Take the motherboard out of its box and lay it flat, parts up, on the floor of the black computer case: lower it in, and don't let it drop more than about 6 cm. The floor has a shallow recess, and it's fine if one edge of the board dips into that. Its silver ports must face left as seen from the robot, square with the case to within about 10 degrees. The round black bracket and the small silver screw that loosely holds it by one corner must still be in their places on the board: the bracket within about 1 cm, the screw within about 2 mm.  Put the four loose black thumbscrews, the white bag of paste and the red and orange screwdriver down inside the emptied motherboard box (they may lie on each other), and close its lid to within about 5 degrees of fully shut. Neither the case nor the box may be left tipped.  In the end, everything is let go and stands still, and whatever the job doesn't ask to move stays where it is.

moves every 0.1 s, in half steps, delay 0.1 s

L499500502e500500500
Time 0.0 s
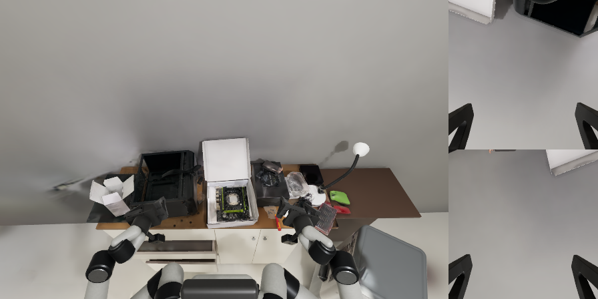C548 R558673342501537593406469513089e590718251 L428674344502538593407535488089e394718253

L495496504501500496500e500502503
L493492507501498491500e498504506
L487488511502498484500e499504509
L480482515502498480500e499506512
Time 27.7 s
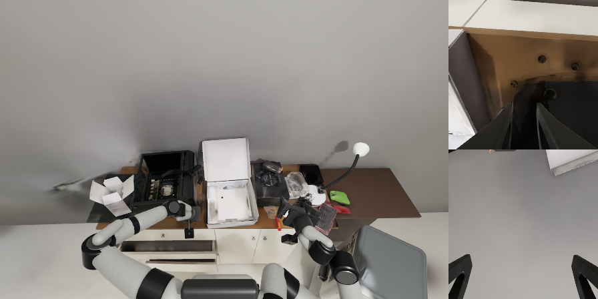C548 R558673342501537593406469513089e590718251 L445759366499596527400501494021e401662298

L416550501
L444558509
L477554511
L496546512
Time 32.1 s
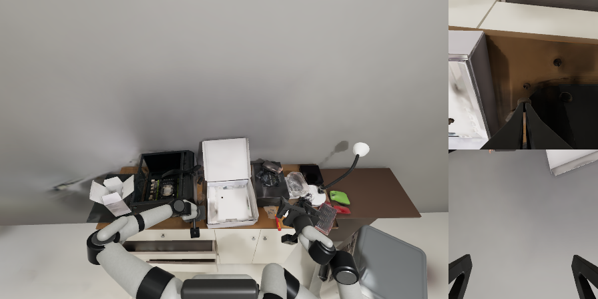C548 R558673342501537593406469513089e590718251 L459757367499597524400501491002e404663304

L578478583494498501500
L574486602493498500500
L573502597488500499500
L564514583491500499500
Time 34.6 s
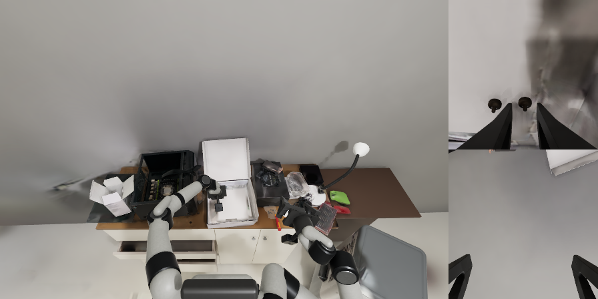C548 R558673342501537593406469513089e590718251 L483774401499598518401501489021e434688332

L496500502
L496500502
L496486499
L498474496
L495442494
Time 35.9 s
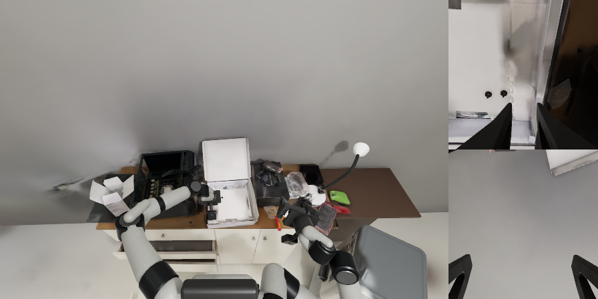C548 R558673342501537593406469513089e590718251 L473754377498598521400500491021e413667315

L428502426510500500500
L418514449507498500500
L416526462
L416538479
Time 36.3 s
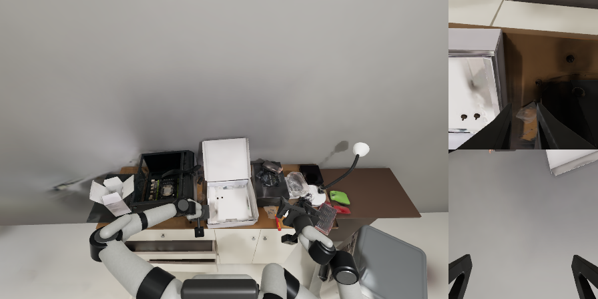C548 R558673342501537593406469513089e590718251 L457758365498597526400500491021e403663302

L422544486
L447556499
L461566506
L486556510
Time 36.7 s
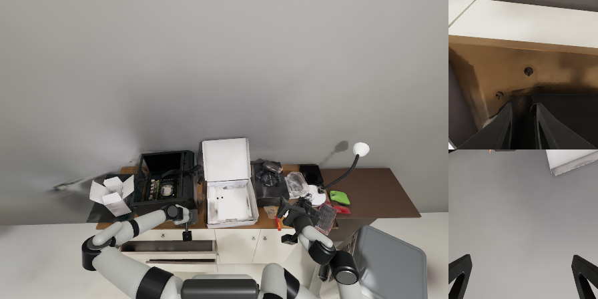C548 R558673342501537593406469513089e590718251 L445766365497596527400500490021e400664298

L507542507
L510520507
L505508503
L503502502
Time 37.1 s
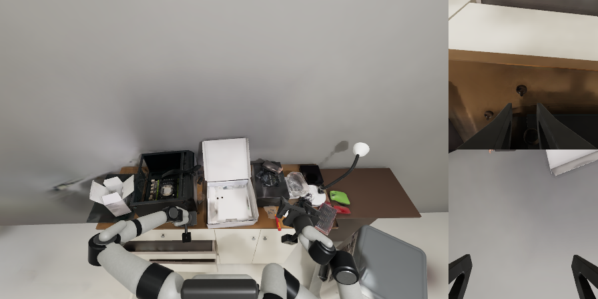C548 R558673342501537593406469513089e590718251 L444773365498597525400500491021e401668302

L503500502
L505500503
L505500503
hold
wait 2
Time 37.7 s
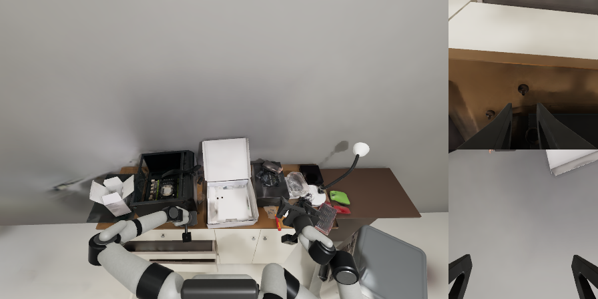C548 R558673342501537593406469513089e590718251 L445773366498597526400500491021e401669302

hold
L499512504
L500524510
L501528508
L504522508
L503514507
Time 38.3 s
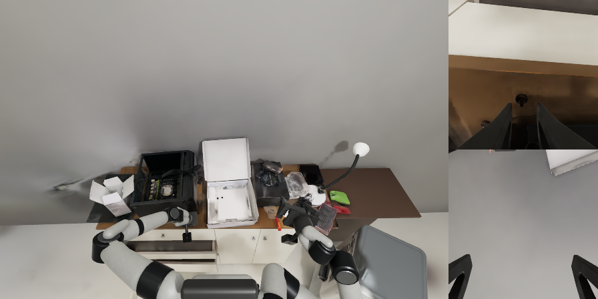C548 R558673342501537593406469513089e590718251 L445778367498597525400500491021e402671304

L500510503
L502506501
L502506501
L502504501
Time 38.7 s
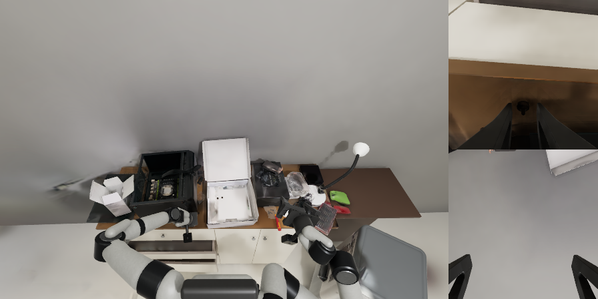C548 R558673342501537593406469513089e590718251 L445780367498597526400500491021e402673305

hold
L500500500500502500479
L499500502500502500479
L500500500500500500491
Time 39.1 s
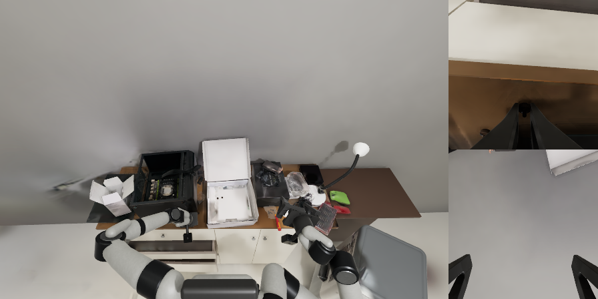C548 R558673342501537593406469513089e590718251 L445780368498597526400500491010e402673306

L500500500500500500491
L501500498500500500491
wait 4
L499486494500500500506
L500470490
L507440487
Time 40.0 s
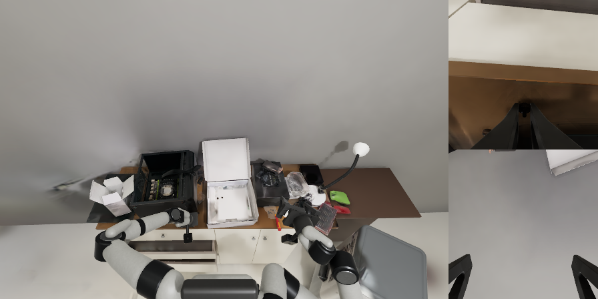C548 R558673342501537593406469513089e590718251 L447778367500597526400502492010e402671304

L507418487
L536416494
L560422499
L581430514
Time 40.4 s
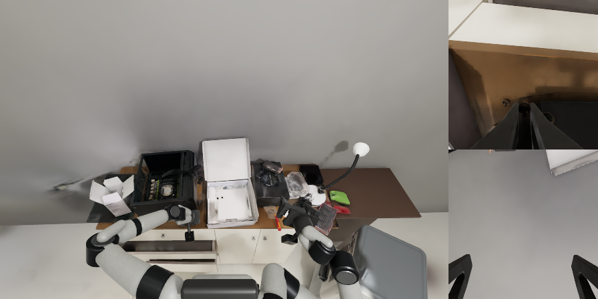C548 R558673342501537593406469513089e590718251 L451765364499597525400501491010e402665301

L595432529500502500500
L596454552497500500500
L592472571496498502500
L590490587493498503500
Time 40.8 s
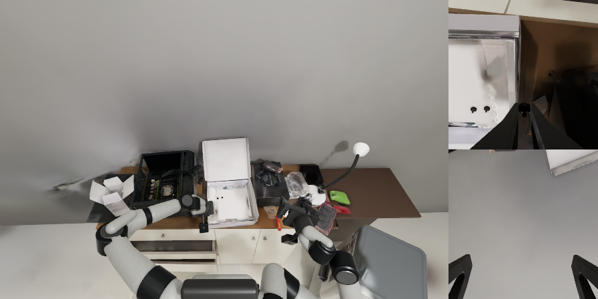C548 R558673342501537593406469513089e590718251 L471753375498597525401501489010e411665312

L597504582488500499500
L583518569491500499500
L568526553493500500500
L542552535493502500500
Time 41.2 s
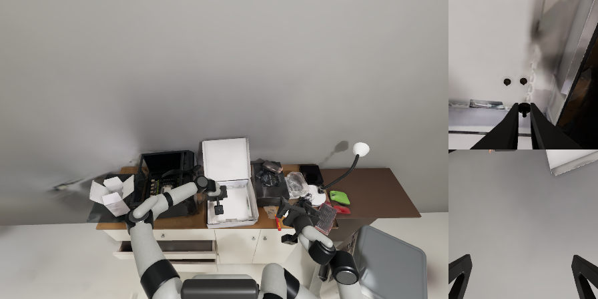C548 R558673342501537593406469513089e590718251 L485754390499598520401501487010e423673324

L526572529
L511584515
L509586509
L509556501
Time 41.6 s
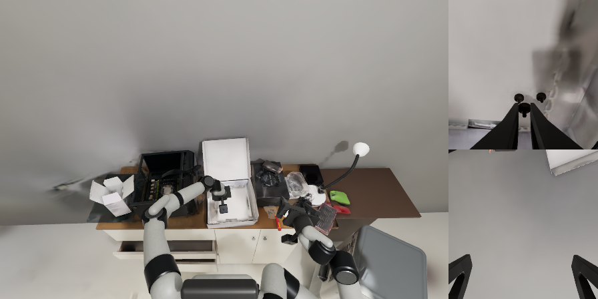C548 R558673342501537593406469513089e590718251 L489768396498598518401500487010e431682330

L507534497
L504514501
L503504502
hold
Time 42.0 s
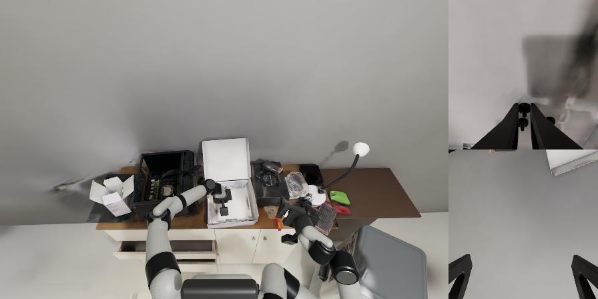C548 R558673342501537593406469513089e590718251 L489774396498598518401501488010e433687331

hold
hold
hold
hold
L501500498499500502514
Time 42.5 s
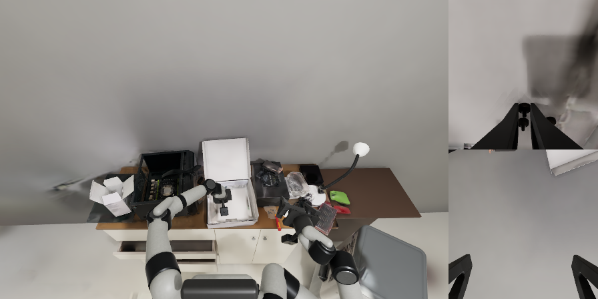C548 R558673342501537593406469513089e590718251 L490774396499598518401501488010e433687331

L500500500499500502512
L500498500500500500508
hold
hold
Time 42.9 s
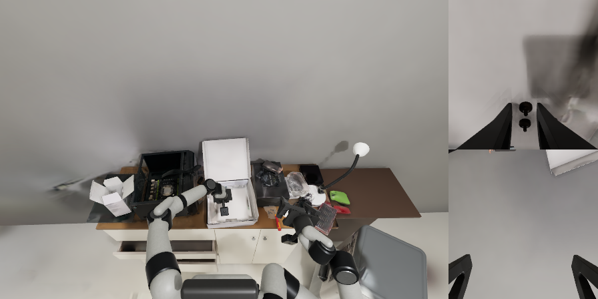C548 R558673342501537593406469513089e590718251 L490774396499598517401501488021e433686331

hold
L500484497
L499470494
L493438490
L485412490503496502500
L472416485509492501500
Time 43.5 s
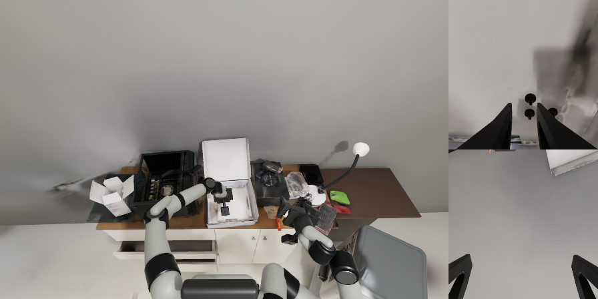C548 R558673342501537593406469513089e590718251 L491764392501599517401503489021e429681329

L457436477513488499500
L431468463518480498500
L415484457523474495500
L402496444531472491493
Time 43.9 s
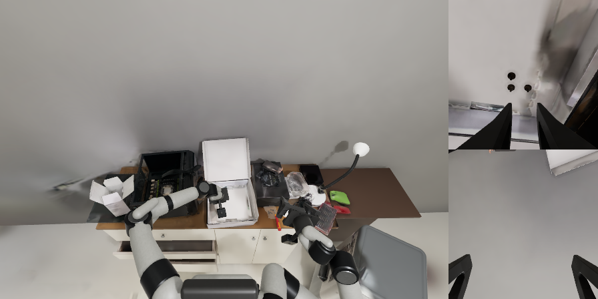C548 R558673342501537593406469513089e590718251 L482756384500596528403507478021e417671319

L394496446537468490493
L406504452529472491494
L425506471522478494500
L443526494515486496500
